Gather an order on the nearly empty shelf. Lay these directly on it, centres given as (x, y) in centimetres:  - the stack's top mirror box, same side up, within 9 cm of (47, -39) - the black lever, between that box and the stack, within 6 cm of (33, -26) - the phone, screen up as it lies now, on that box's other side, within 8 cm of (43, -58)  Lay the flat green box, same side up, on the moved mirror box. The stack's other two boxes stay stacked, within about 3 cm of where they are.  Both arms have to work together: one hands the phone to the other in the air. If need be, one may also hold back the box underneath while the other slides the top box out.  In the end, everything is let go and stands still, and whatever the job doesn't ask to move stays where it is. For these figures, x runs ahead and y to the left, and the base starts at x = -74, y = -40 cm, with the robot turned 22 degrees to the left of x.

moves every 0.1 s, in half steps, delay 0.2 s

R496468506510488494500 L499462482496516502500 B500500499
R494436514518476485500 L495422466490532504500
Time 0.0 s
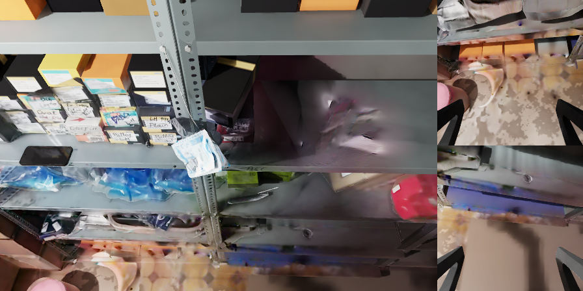C555 R550810286518565574597475498090e535757169 L405813289488566574598521498089e412758172

R496420516523468479500 L489400458488540506500
R494428512521468479500 L489406456488540506500
R492432508519470479500 L489410452488538506500
R488428510521470481500 L488412450486538506500
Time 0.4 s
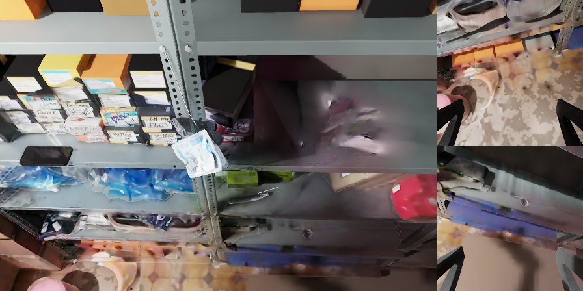C555 R550797290512553584594466508090e541756166 L405797284502570571595521476090e400754166

R484424510521468481500 L489408452486540506500
R486424508521468479500 L489408452486540506500
R486422506521470479500 L491410452486540508500
R486418504521470481500 L494412450486540506500
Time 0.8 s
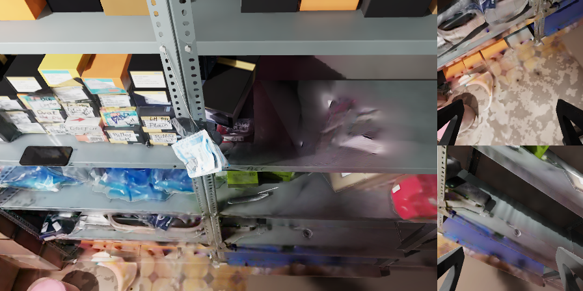C555 R546781292498538593586453521090e549753162 L403778275519575563584520450090e382742162

R484416504521470481500 L497412452486538506500
R482416505521470479500 L499412454488538506500
R478412503521470479500 L503410460488540506500
R478404505523470479500 L503410462486538504500e474426499
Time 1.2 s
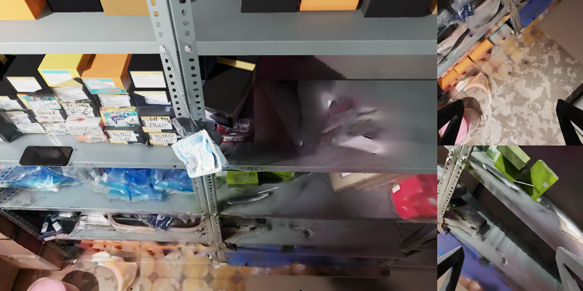C555 R543765293482525595574439529090e556748160 L401758266531581549568517428090e371726159

R474400505523470479500 L505410468486536504500
R474402503523470479500 L501406474488534506500
R470400499523470479500 L505402480488532504500
R470400499523470481500 L506390488492532504500
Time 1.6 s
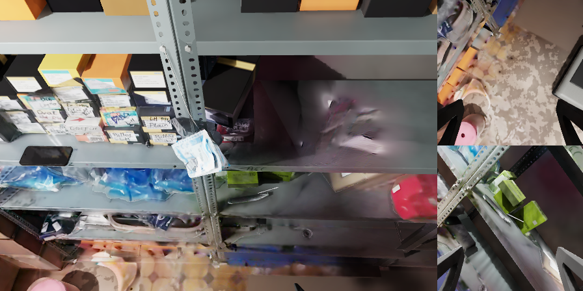C555 R537747294465513593559426532090e561742161 L403739259541585533546512412090e366712159

R470400497521470481500 L508384494494530504500
R470398497521472481500 L510382496494530504500
R468394495523472481500 L512382500492528504500
R464392493523472481500 L512382502492526504500
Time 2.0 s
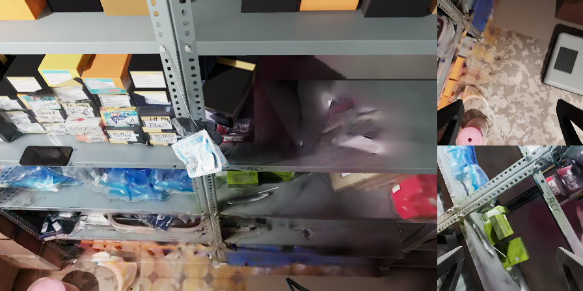C555 R530728293447504585541414530090e565736166 L405718256545588517525506403090e365697163

R464392491521472483500 L512376508494526506500
R460390489521470483500 L514370514498524508500
R464404491520474485500 L504420514500512510500e552398512
R466418491516480488500 L500482504496504508500
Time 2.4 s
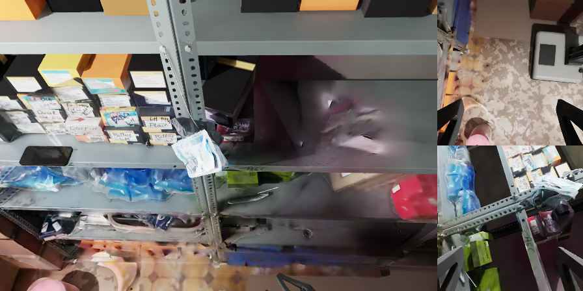C555 R523707291431499573525406522090e567728172 L408695256548588503505500400090e369669166

R468430491514482490500 L496522496492500502500
R478454493510486494500 L496514498
R478450495510486494500 L498504498
R472444491510484492500 Le514474492
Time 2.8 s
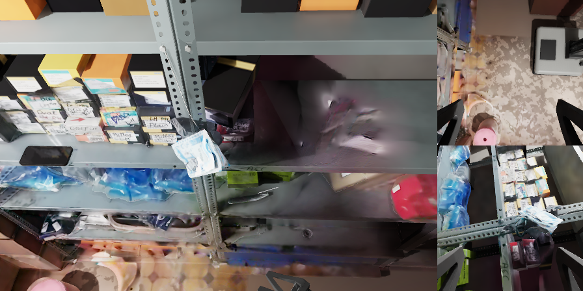C555 R517691290422498563513402514090e568720179 L409688258545589502502501400090e375657167

R468430489512482492500 Le516470492
R476440491512486494500 L502496502
R480456493508488496500 L504494502
R480466493506490496500
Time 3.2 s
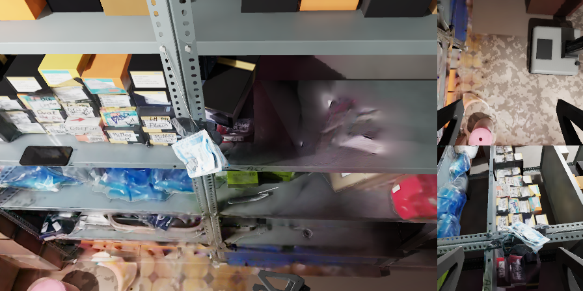C555 R512681288416498554507401508090e566715184 L408689257544590500502499400090e377654167

R482466495506490496500 Le514476494
R484466493506492496500 Le518472493
R488474496504494496500
R488482496504494498500 L502496500
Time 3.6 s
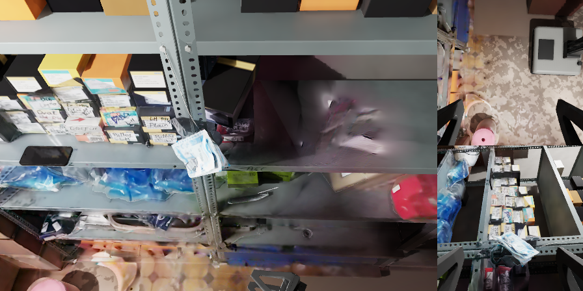C555 R509674287413499549503400503090e565711188 L408689257545589500502499400090e378653166

R490484496502494498500
R492486496502494498500 Le514478496
R492484496502494498500 Le518476495
R492484496
